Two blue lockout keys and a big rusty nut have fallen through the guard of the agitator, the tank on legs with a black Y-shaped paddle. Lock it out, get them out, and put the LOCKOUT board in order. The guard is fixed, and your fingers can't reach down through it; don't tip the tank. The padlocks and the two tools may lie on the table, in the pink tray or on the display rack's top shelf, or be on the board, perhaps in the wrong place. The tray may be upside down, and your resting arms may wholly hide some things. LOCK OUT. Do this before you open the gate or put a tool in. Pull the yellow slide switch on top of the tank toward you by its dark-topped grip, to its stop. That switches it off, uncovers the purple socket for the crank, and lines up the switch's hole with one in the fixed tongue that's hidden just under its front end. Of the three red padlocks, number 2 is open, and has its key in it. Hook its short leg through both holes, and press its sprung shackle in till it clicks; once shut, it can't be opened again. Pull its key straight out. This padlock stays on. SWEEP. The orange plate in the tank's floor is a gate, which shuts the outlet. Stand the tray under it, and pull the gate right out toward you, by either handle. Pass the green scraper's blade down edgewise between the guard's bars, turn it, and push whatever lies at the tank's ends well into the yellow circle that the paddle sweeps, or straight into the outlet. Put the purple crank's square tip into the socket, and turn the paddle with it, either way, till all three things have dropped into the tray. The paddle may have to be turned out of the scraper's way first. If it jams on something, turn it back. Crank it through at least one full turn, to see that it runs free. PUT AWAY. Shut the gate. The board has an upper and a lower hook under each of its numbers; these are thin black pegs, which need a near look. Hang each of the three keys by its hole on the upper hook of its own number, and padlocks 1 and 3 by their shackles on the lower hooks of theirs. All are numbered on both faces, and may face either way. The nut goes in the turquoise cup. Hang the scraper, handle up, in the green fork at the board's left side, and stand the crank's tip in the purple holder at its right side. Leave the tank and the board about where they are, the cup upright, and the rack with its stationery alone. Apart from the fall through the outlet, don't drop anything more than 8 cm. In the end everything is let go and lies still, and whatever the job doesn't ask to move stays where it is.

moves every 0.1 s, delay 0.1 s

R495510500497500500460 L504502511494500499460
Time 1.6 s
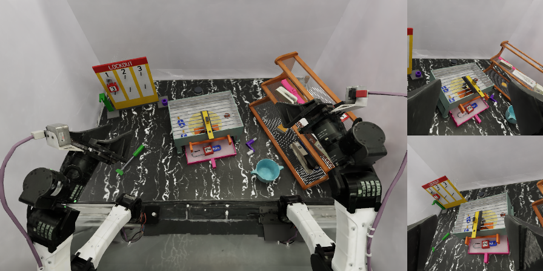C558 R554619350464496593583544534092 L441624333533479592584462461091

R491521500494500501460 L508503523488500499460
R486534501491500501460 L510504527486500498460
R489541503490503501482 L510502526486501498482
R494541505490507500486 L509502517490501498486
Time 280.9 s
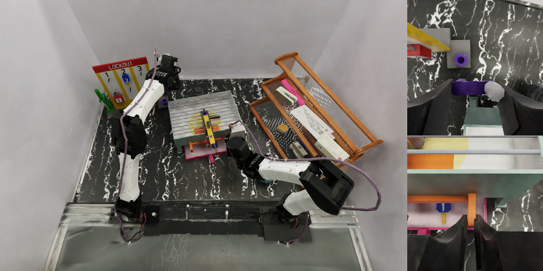C558 R522720377480544588597497524010 L450703438479565573596500527057

R498499504 L490512505504497502490
R498500504 L489509504503497502490
R498500504 L489508502502497502490
R498500504 L489509501501497503490
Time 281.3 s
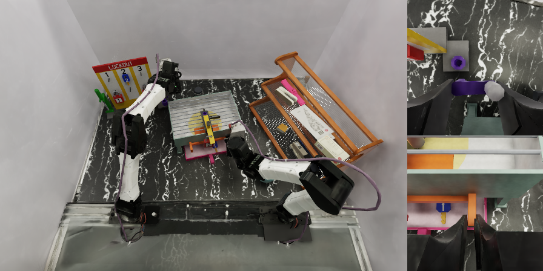C558 R522720377480544588597497524010 L450707440479562575596498528057

R498499504 L489511499500497503490
R498499504 L489512499499497503490
R498500504 L489514498499497503490
R498500504 L489515498498497503490
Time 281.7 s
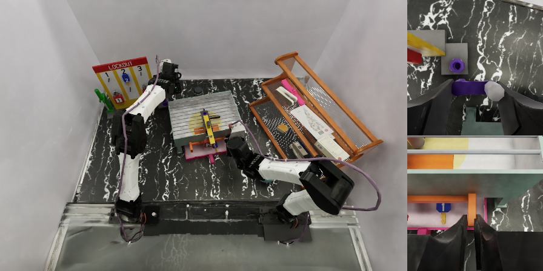C558 R522720377480544588597497524010 L450708441479561577596497528057

R498500504 L489515497498497503490
R498499504 L489513496498497503490
R498499504 L489512496497497503490
R498499504 L489512495497497504490
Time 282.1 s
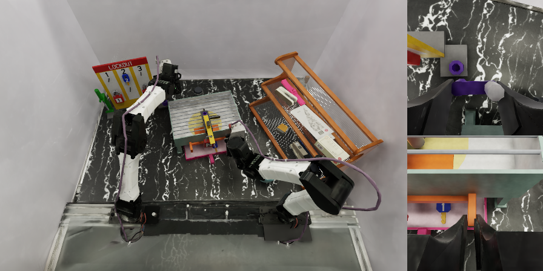C558 R522720377480544588597497524010 L450710441479561577596497528057

R498500504 L489510496497497504490
R498499504 L489510495497497504490
R498500504 L490509496497498503490
R498499504 L491509496497498503490
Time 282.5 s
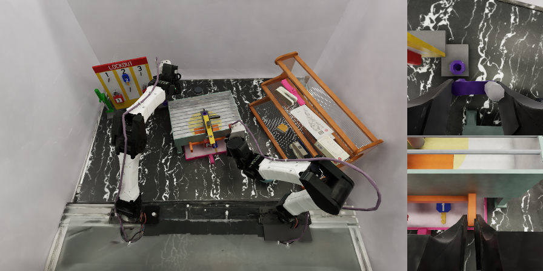C558 R522720377480544588597497524010 L449711441478561576596498529057

R498499504 L495506497498499502490
R498499504 L498504498
R498499504 L500504498
R498499504 L501502498
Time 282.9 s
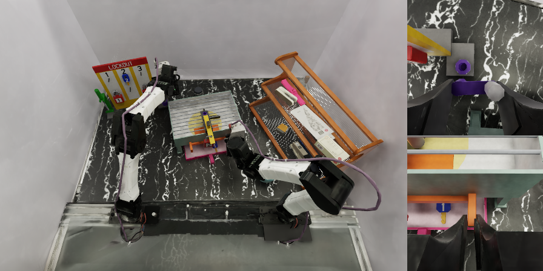C558 R522720377480544588597497524010 L447712440476561575595500531057

R498499504 L501502498
R498499504 L501501498
R498500504 L501501499
R498500504 L501499499
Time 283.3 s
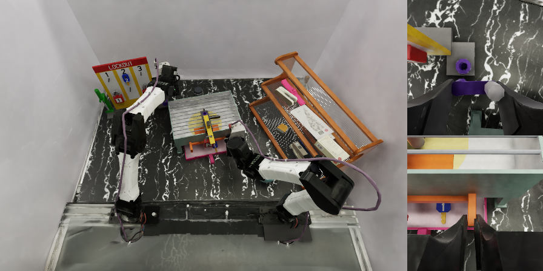C558 R522720377480544588597497524010 L447712440476561575595500531057

R498499504
R498499504
R498500504
R498499502501500500527 L499501503
R499500500501500500527 L498502507500499500490
R499500500500500500525 L497503511
R501501498 L496503514501498499490
